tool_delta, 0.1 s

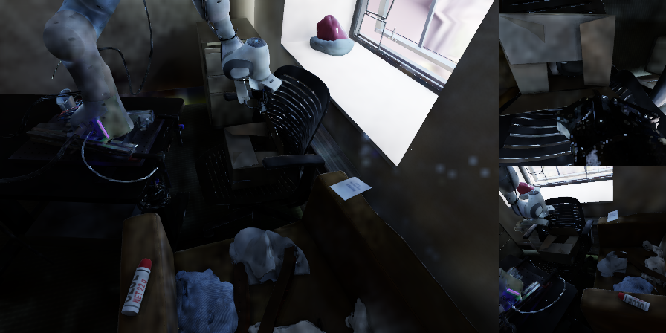R 62 651 1056, 12 98 17, -15 -15 98, 0. Camera 868, 0 68 73, 100 0 0

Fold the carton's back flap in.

R470483481511501496499
